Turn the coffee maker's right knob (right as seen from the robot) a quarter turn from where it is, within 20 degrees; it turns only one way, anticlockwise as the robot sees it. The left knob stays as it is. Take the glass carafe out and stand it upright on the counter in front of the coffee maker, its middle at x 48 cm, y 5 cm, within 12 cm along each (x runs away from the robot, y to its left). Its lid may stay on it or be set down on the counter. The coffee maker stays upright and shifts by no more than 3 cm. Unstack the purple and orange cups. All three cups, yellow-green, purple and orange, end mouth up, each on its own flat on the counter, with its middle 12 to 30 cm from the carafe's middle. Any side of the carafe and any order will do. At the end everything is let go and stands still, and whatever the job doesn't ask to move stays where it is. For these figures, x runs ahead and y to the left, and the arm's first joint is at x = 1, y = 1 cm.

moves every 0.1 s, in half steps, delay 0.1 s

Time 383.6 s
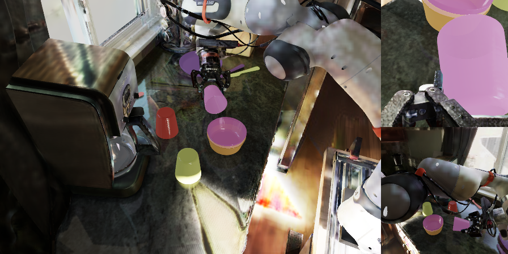C545 R520659441506551414401490487065e570586406

R510514506497502479490
R508510503497502481490
R510508502496502484490
R513506503496502484490
R515506504495504485490
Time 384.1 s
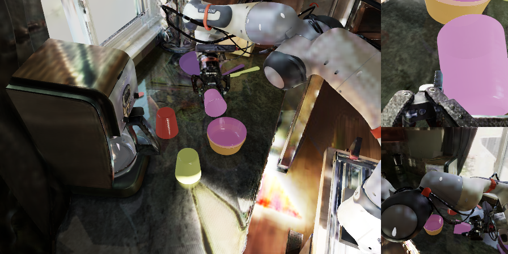C545 R520664442507549413401494488065e572595410

R515506504496504487490
R515500504497504486490
R514496502497502486490
R513494503500502487490
R512494501498502487490
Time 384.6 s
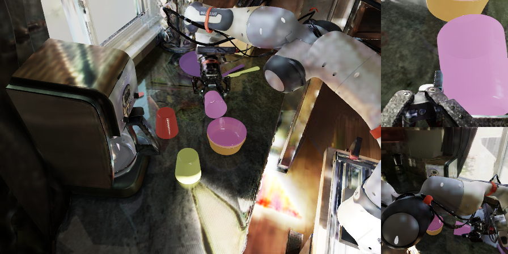C545 R520666443507548413401495489065e573599411

R512494501498502487490e508518507
R512494501498502487490
R512494501498502487490
R510496502500500491490
R508496503
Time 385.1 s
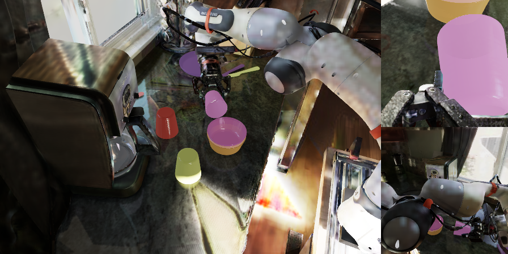C545 R521666443508547412401498490065e574600411

R505498502
hold
hold
hold
hold
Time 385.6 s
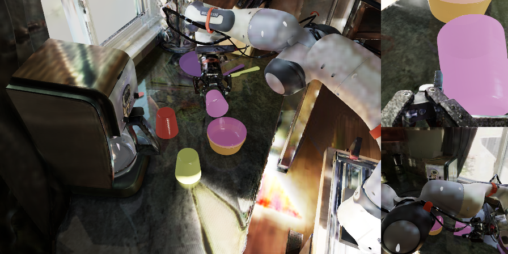C545 R522665443509547412401500490065e575601412

hold
R497502499510500502523
R501502497514500502523
R500500496529500505523
R502494490541500506516
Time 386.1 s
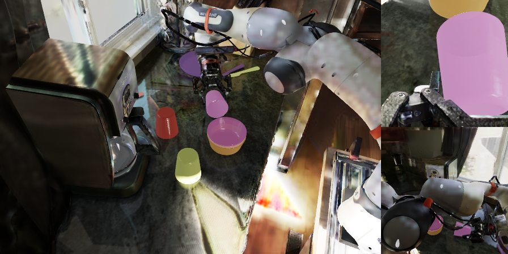C545 R521667444510551415401501490076e573598410

R508486485548500507508
R514478475551500508500
R525480465549502509500
R532486462548502512500
R538492459546502513500
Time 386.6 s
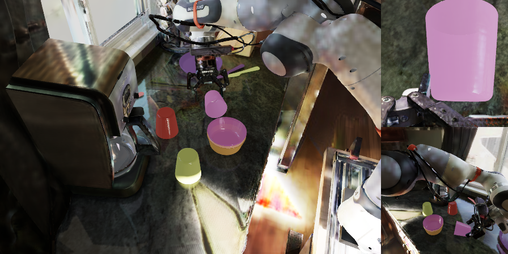C545 R517667447510576436401503488088e564573394

R540496460546502513500
R540496460548502512500
R539496461548500512500
R538494459548500512500
R536494460548500512500
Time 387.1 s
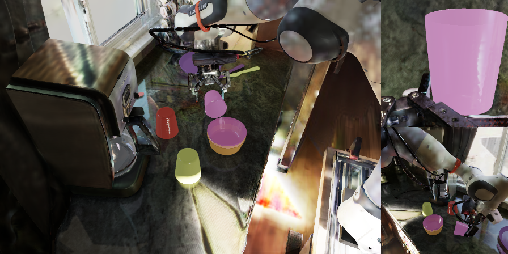C545 R518667446507593465401503489088e565553375

R537496462550502511500
R537496462550502511500e584408427
R539498461547502510500e584418436
R539498461546502511500
R539498463546502511500
